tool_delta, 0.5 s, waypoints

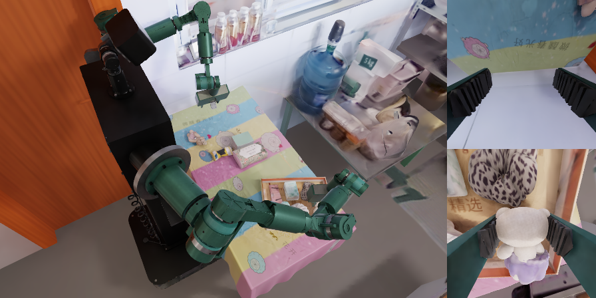R 428 1188 555, 1 100 9, 100 -1 3, 50. L -73 1068 1056, -15 88 46, -94 2 -35, 79. Camera 1230, 0 81 58, 100 0 0

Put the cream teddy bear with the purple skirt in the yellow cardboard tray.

R499500505500500500459 L500500500500500500501
